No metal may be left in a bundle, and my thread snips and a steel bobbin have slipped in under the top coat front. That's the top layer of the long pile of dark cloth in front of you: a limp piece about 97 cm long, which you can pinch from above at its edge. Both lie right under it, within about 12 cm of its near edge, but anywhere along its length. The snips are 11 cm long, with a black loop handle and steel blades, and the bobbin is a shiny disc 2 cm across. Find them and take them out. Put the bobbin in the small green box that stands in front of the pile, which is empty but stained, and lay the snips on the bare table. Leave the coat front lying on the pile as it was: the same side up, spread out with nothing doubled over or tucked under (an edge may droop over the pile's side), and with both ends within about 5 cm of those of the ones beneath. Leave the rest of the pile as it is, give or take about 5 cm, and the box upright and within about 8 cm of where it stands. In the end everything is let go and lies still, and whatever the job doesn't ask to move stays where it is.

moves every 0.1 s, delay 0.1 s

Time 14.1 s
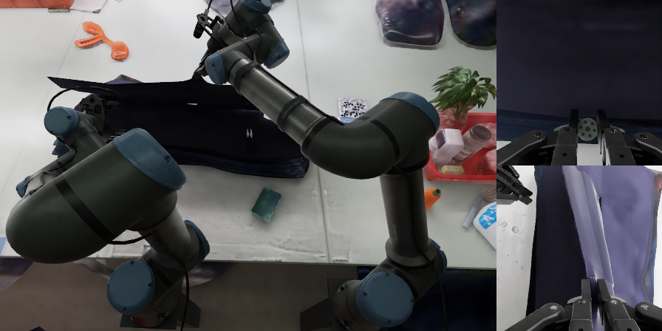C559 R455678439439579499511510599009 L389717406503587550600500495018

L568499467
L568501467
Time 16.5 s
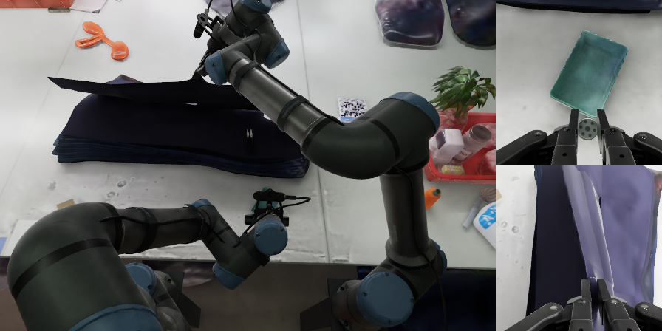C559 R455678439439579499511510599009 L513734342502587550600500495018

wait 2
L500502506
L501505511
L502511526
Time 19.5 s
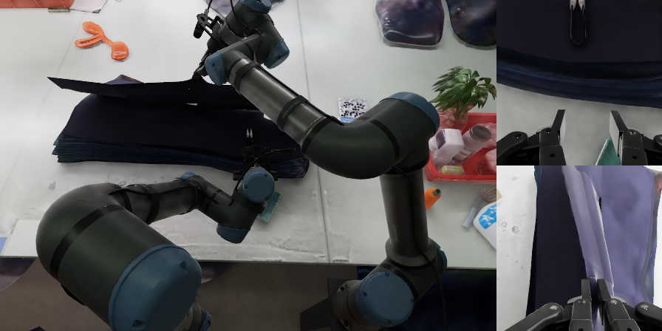C559 R455678439439579499511510599009 L503725379499581558600500502046

L489486555506496500500
L496494543504498500500
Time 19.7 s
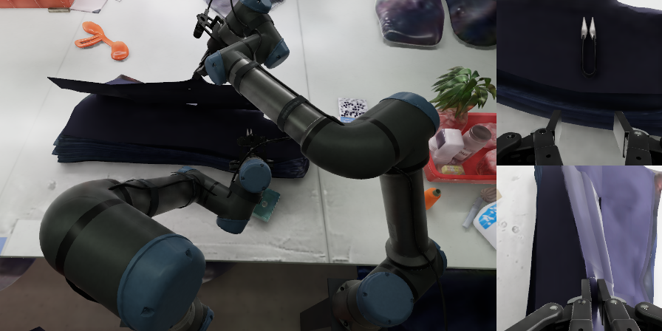C559 R455678439439579499511510599009 L501721388497579562600500504050

L499497528
L501501510
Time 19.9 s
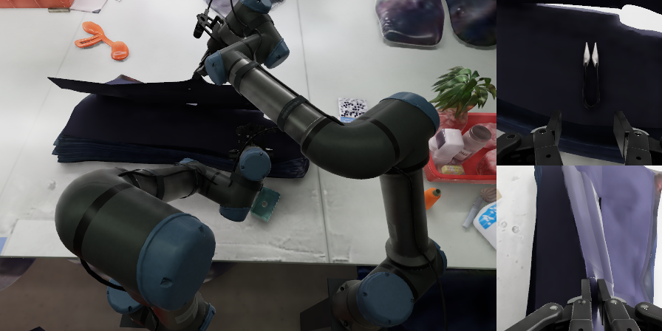C559 R455678439439579499511510599009 L500720396496577564600500506050

L501500505
hold
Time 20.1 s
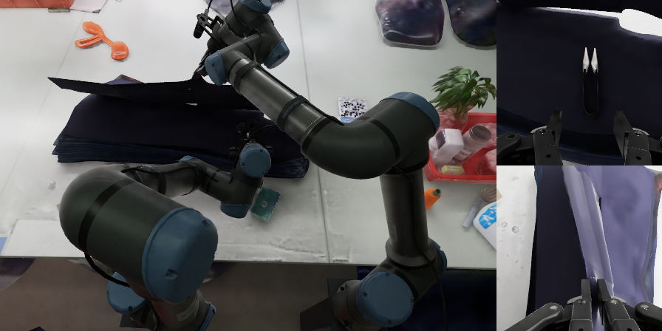C559 R455678439439579499511510599009 L500720398496577564600500506050

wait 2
L500502505501499500500
L500504511
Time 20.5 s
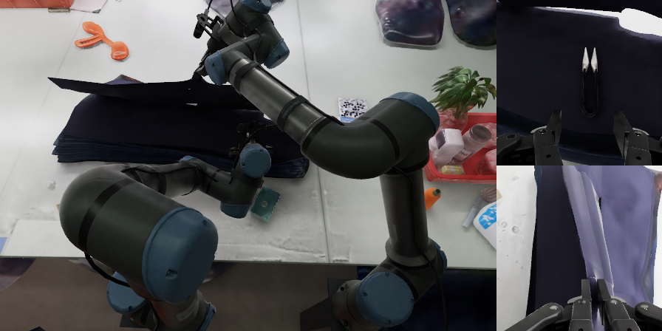C559 R455678439439579499511510599009 L500720398496577564600500506050

L499509525501498500500
L499512535500497500500
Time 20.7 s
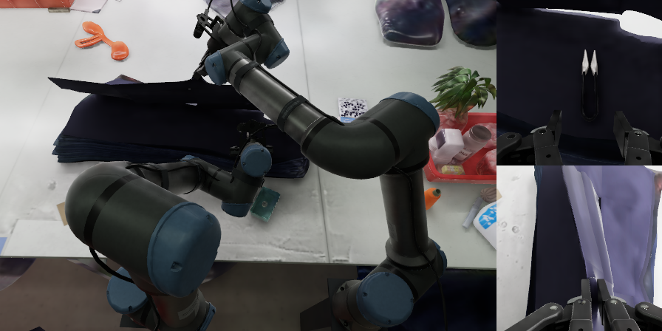C559 R455678439439579499511510599009 L500721400496577564600500507050

L499514540500497500495
L499514538500497500495
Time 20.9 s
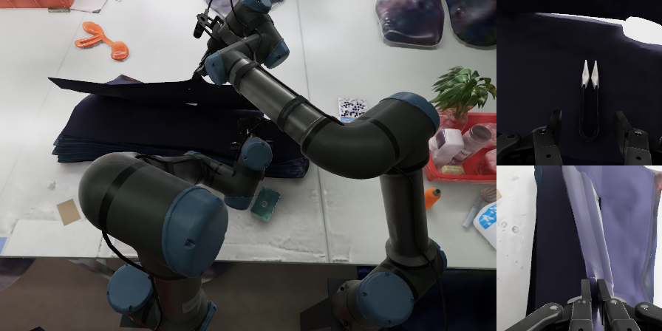C559 R455678439439579499511510599009 L500723407494577564600500509050

L498514528500498500495
L499514518
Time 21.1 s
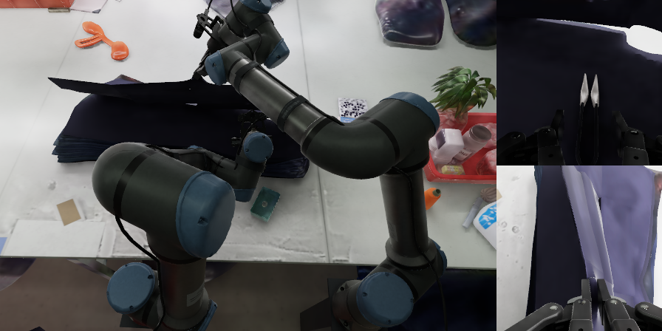C559 R455678439439579499511510599009 L500726414493576564599500510045

L499513509
L499512506
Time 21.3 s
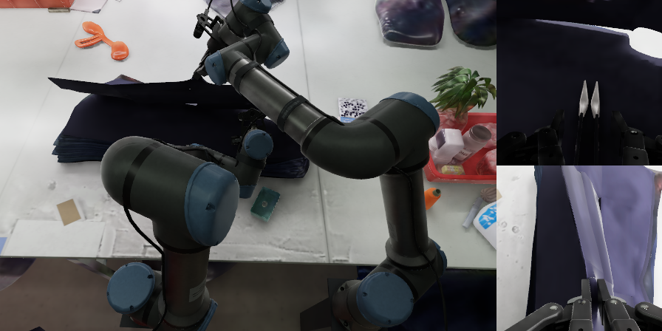C559 R455678439439579499511510599009 L500728416493577564599500511045

L499508503500500500460
L500504501500500500460
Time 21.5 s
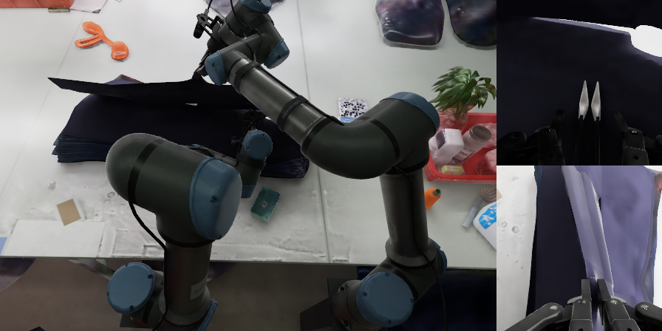C559 R455678439439579499511510599009 L500730417493577564599500511045

L500501501500500500460
L500501501500500500472
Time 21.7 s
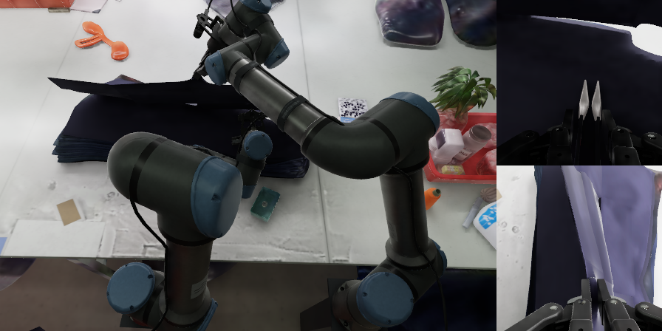C559 R455678439439579499511510599009 L500731418493577564599500511025

L500500500500500500479
L500500500500500500479
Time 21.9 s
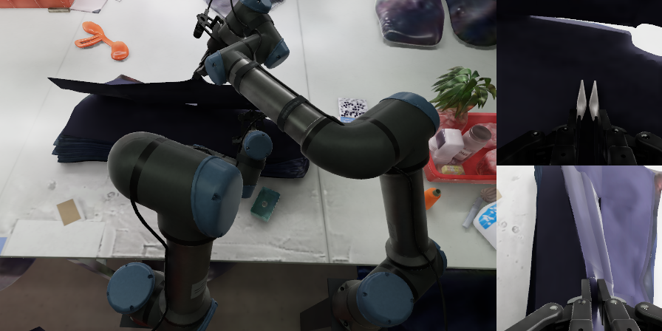C559 R455678439439579499511510599009 L500731418493577564599500511021

L500500500500500500479
hold
L500493498
L499486496
